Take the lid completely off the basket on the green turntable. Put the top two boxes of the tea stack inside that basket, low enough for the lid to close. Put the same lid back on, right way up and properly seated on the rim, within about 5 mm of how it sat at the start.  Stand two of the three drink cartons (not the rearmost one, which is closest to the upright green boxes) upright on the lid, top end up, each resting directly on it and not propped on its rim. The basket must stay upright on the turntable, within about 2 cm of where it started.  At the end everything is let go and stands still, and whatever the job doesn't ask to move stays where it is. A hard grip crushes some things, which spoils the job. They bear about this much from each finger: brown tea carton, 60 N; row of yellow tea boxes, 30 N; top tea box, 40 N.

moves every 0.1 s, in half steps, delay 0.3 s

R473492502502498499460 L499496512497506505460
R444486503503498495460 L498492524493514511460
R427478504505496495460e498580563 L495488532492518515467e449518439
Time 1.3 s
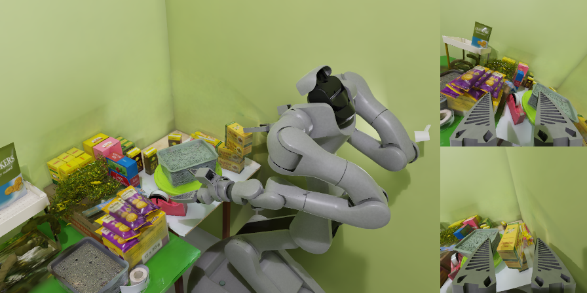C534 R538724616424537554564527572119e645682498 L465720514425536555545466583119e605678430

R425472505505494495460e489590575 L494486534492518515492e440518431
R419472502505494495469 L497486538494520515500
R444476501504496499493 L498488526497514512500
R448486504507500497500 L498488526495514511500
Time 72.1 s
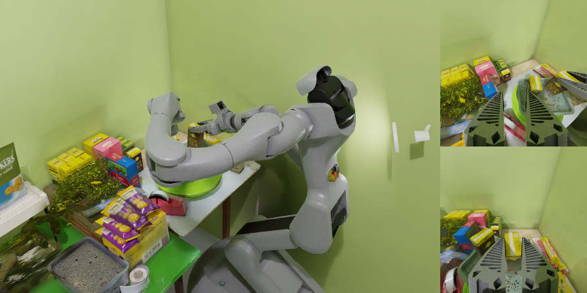C534 R473716605430544556562499578044e596716534 L439707570471574561591501542061e471628437

R503508505500500500519
R503504505499500498512
R503504505
R501504502
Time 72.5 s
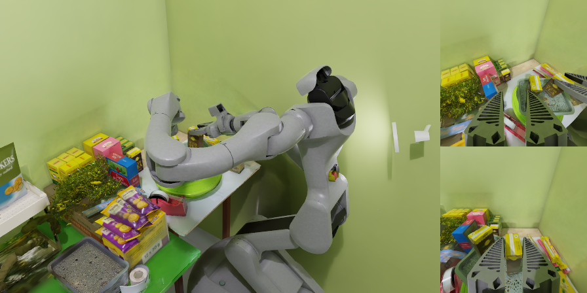C534 R473719606430544557562499578055e598717534 L439707570471574561591501542061e471628437

R501504502
R501504502
R507482497
R512462491
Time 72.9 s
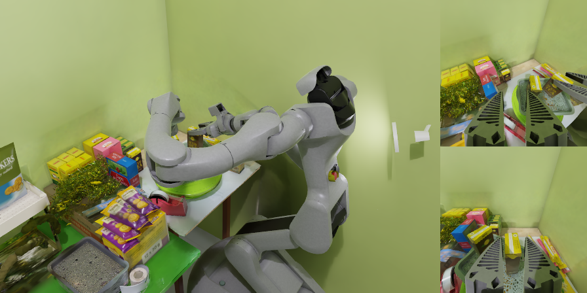C534 R473719606430545556562499578061e597717534 L439707570471574561591501542061e471628437

R533450475503496507500
R551450458506492510500
R543474467505494505500
R524492483
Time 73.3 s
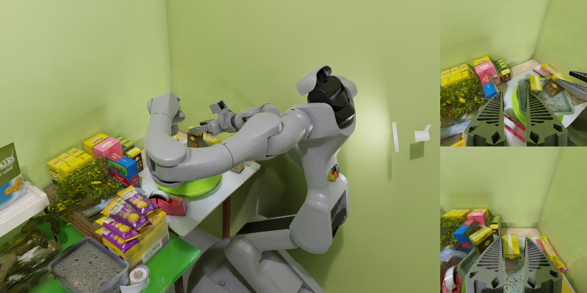C534 R476714605430544556562499578061e596716533 L439707570471574561591501542061e471628437

R514496491501500502500
R512494493e521498489
R512496494e515496487
R509496490500498500500
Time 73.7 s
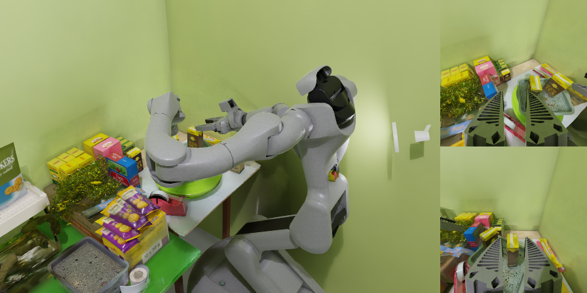C534 R482709599426540554559500581061e605717533 L439707570471574561591501542061e471628437

R509496490
R509498490500498500500
R507500496
R505500497
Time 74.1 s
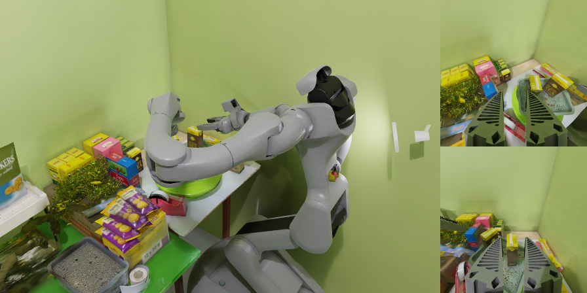C534 R484707598426539555559500581061e608717531 L439707570471574561591501542061e471628437

hold
hold
hold
hold
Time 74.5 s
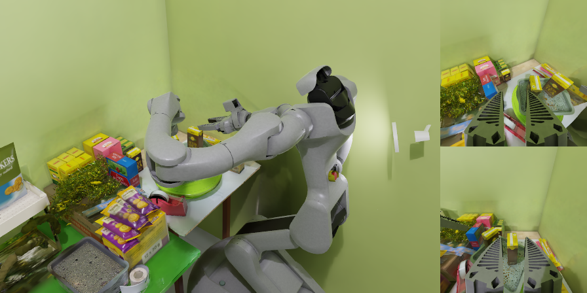C534 R485707598425539554559500581061e609717531 L439707570471574561591501542061e471628437

hold
hold
hold
hold
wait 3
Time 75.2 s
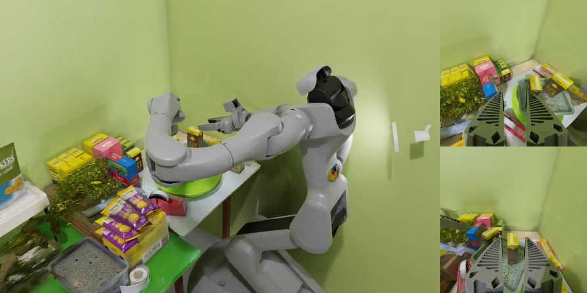C534 R485707597425539554559500581061e609717531 L439707570471574561591501542061e471628437

hold
hold
hold
hold
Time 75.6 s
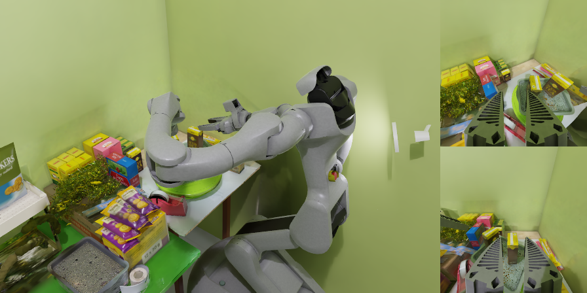C534 R485707597425539554559500581061e609717531 L439707570471574561591501542061e471628437

done
